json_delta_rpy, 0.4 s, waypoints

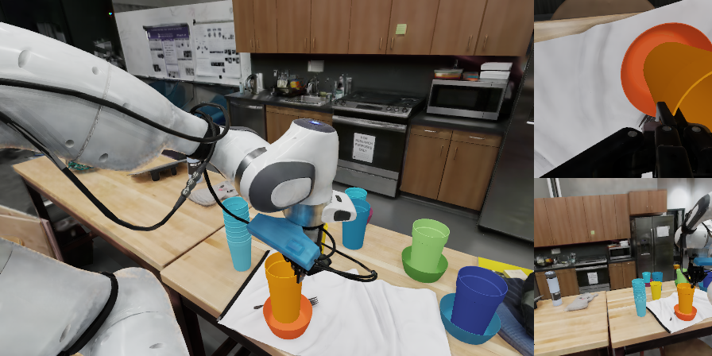R 321 -80 183, 1 9 -100, 21 97 9, 3. Camera -131 -300 660, 76 48 -43, 51 -86 -5

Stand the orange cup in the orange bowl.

{"arm": {"position": {"x": 8.9, "y": -3.1, "z": -32.8}, "rotation": {"roll": -0.2, "pitch": -0.5, "yaw": 0.1}, "grip": 0.00}}
